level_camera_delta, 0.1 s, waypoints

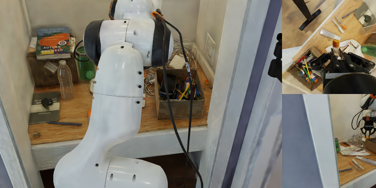R -31 764 1119, -22 97 -11, -79 -11 60, 25. Camera 961, 0 62 79, 100 0 0

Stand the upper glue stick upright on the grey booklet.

R420511492486533532475
